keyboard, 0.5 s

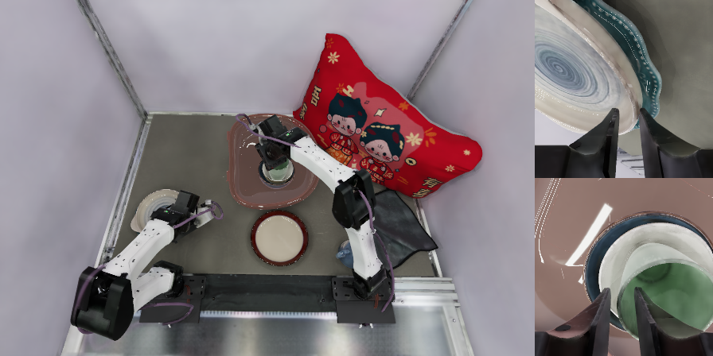R 25 860 550, -29 88 38, 82 3 57, 22. L -309 926 319, -23 92 31, 53 39 -76, 18. Camera 977, 2 87 50, 100 -2 0

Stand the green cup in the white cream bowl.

R> d1 r25 s2 z7 L> d2 r21 s3 z13
